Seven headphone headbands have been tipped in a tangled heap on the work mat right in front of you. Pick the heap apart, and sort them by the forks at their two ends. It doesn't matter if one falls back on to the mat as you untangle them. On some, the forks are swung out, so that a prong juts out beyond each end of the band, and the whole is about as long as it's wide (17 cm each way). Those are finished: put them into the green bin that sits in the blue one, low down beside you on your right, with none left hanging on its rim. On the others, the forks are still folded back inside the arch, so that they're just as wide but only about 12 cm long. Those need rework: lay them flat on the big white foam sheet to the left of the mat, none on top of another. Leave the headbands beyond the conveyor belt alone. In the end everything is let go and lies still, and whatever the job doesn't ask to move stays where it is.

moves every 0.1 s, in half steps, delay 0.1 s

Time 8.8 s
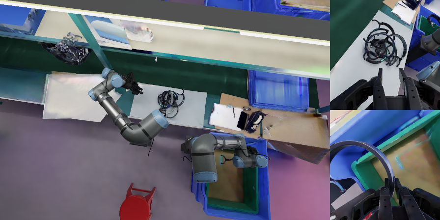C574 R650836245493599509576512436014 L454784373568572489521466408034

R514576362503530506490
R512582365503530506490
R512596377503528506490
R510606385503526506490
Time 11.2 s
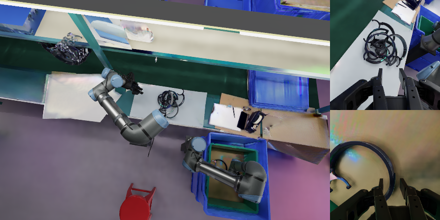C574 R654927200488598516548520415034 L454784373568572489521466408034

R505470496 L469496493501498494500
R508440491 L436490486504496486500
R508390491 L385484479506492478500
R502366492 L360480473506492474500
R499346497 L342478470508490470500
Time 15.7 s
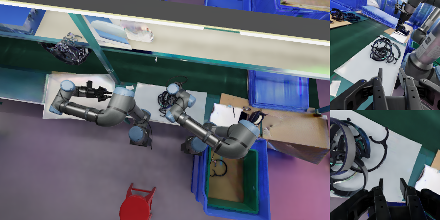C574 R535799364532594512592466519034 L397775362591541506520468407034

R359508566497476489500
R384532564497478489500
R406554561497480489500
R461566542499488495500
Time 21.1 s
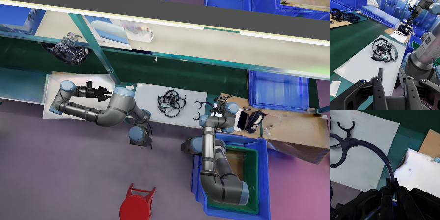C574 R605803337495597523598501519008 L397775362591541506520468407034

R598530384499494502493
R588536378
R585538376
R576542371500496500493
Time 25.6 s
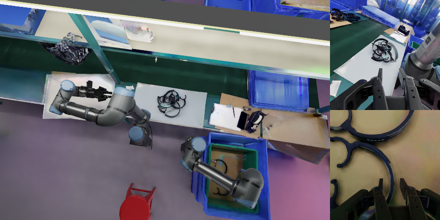C574 R667928179490598519594503534035 L397775362591541506520468407034

R506390490
R502364492
R500344496
R499344497
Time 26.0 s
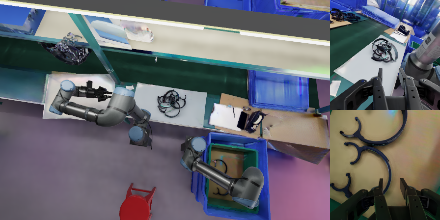C574 R668908177490598519594503534035 L397775362591541506520468407034

R497344501
R497344505
R492346521502504501500
R490348536502506501500
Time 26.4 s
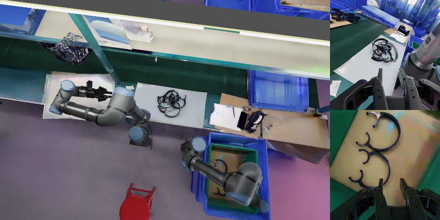C574 R667879178490598519594503534035 L397775362591541506520468407034

R482362566503510502500
R480372586503512502500
R471398613505516503500
R469412623505516503500
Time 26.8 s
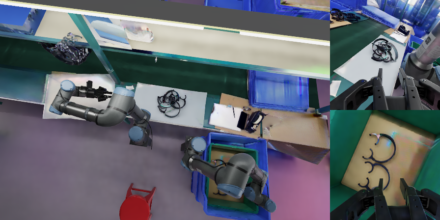C574 R664855190490597521596504528035 L397775362591541506520468407034

R464434637505518503500
R464442641504520505500
R462452644504520505500
R463452645504520505500
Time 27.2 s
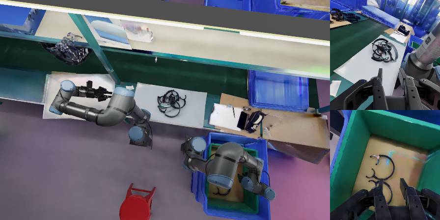C574 R658842215490596525599506516035 L397775362591541506520468407034

R462454644505520503500
R461454646505520503500
R457454644507520504500
R455452643507520504500
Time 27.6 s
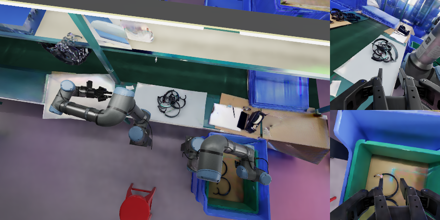C574 R651833241491595529600508504035 L397775362591541506520468407034

R451452643507522504500
R447454641504520505500
R441454639504520505500
R441454637504520505500
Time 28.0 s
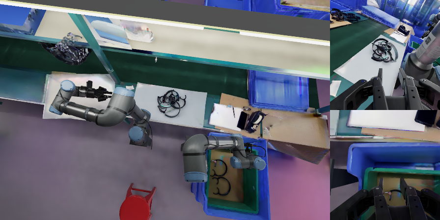C574 R642825267493594534599511491035 L397775362591541506520468407034

R434454635505522503500
R433456634507520504500
R427456631507520504500
R426456630506520506500
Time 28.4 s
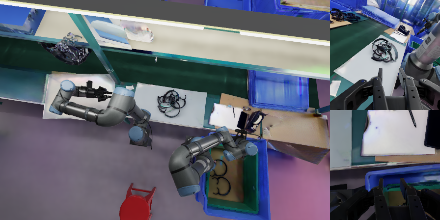C574 R630816292496592538597513478035 L397775362591541506520468407034

R415458624504522505500
R408460620505522503500
R393468607507522504500
R383472596507524504500
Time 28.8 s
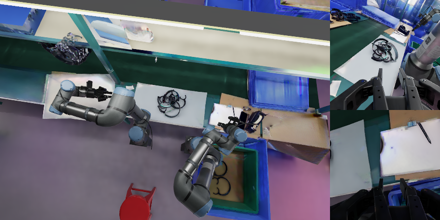C574 R615808315499591541593517466035 L397775362591541506520468407034

R380484566504522505500
R410492542505516503500
R420498522502514504500
R434500522503512502500
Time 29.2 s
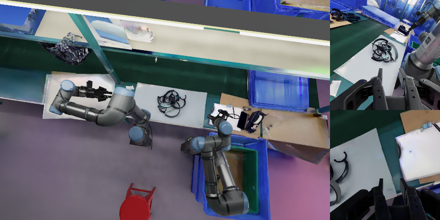C574 R596806326502590544587520455035 L397775362591541506520468407034

R423500517497510505500
R454500510498506503500
R479500500
hold
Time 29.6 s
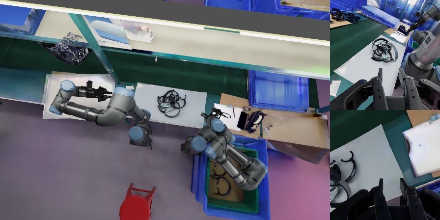C574 R585806329502590543584521450035 L397775362591541506520468407034

hold
hold
hold
R481478517500498500500
R459458534497496501500
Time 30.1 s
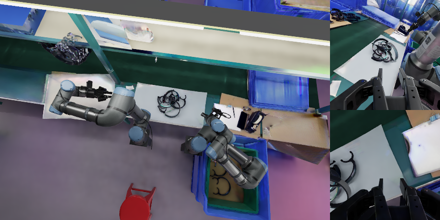C574 R585805329502590543584521450035 L397775362591541506520468407034

R418444549492492498500
R391448552489490496500
R358480533489488496500
R350516511490490497500
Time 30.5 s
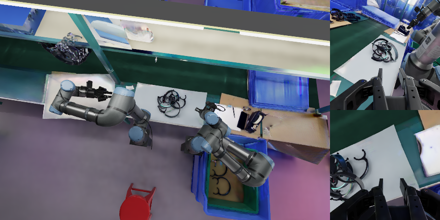C574 R570797337501592539587518454035 L397775362591541506520468407034

R344550489490490497500
R350564486490490497500
R373586495490492497500
R395602505492492498500
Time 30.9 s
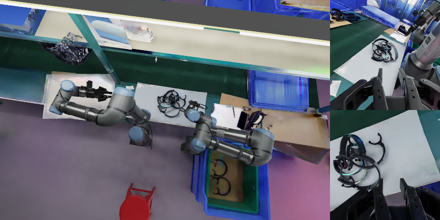C574 R542804336500594533590514458035 L397775362591541506520468407034

R444600516497496498500
R478586517
R504548514
R503520506
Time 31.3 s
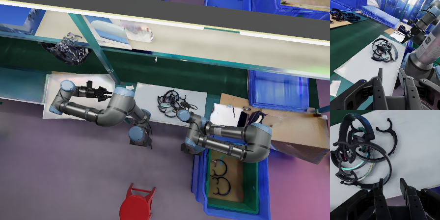C574 R532821339500595531591513461035 L397775362591541506520468407034

hold
hold
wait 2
R502528508498500499500
R503554518
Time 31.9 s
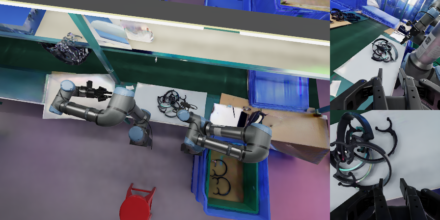C574 R532822339500595531591513461035 L397775362591541506520468407034

R506576525497500498500
R506574525
R506566522
R503556518
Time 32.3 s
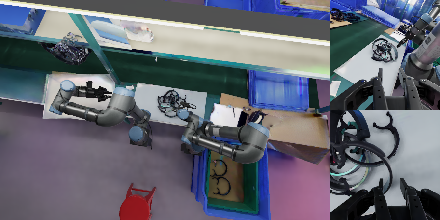C574 R533834344501595530591512460035 L397775362591541506520468407034

R501548514
R502546513
R503532506498500499466
R502518504498500499466
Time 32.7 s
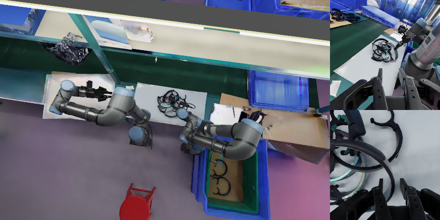C574 R533843346501595530591512460034 L397775362591541506520468407034

R502504501498500499467
R500502500500500500483
R500500500500500500490
R500500500500500500490
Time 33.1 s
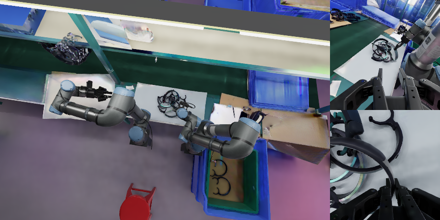C574 R533844347501596529591511460010 L397775362591541506520468407034

R493474496500500500490
R487448490
R485420486495500501491
R490416485489500503491
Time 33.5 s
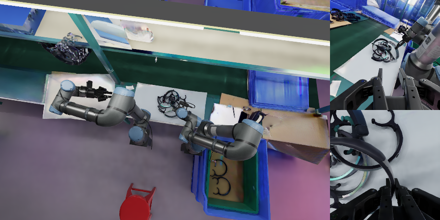C574 R532838346501596529591511460010 L397775362591541506520468407034

R506410485468500507491
R523410485453500512491
R535412488441500514491
R538418487441500514491
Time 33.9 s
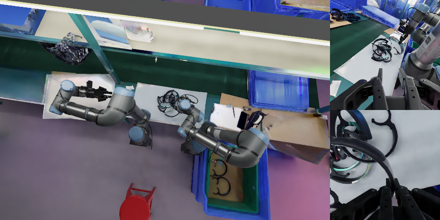C574 R534822343497600508591506458010 L397775362591541506520468407034

R530438492450500510491
R522452494463500508491
R511478497482500503491
R505490499492500502491
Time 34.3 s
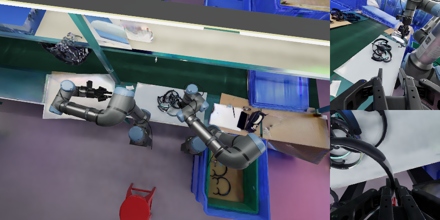C574 R539811341490597479591500458010 L397775362591541506520468407034

hold
hold
hold
hold
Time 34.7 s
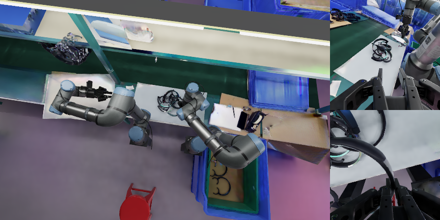C574 R539811341490597477591499458010 L397775362591541506520468407034

R530496497500498500491 L529508506505506508500
R560492496500496500491 L560514512510510515500
R609486492502492501491 L605524522516516528500
R632484492502490501491 L626528526520518533500
R652480490502490501491 L645532530522520538500
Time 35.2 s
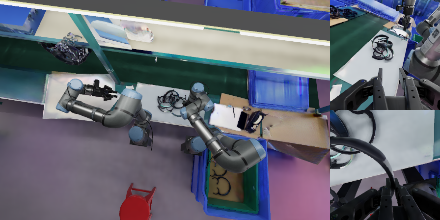C574 R552809340490597477592500461010 L409778364586551503517476404034

R652480490500490500491 L645532530523520536500
R654482484500490500491 L647532531522520538500
R653484481500490500491 L647534531522522538500
R650492465500490500491 L647532531522522538500
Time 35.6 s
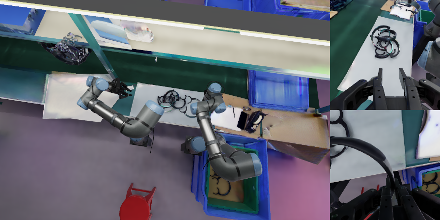C574 R580806338492597476594500467010 L436784370572570501508493401034

R647498454500488500491 L647532531523522536500
R639506433500488500491 L647532531524520538500
R632512422500488500491 L648532529523520539500
R617522404500488500491 L648532529522520538500
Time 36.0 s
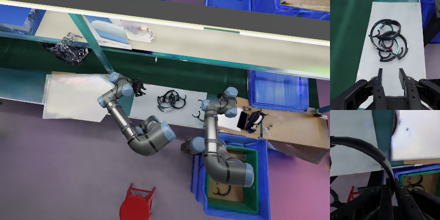C574 R606805329493597476596500474010 L463790376553585504494509401034

R608528394500488500491 L648532529522522538500
R595534382499488502491 L647534531522522538500
R585538376499490502491 L647536531522522538500
R574542370500490500491 L643542533521520535500
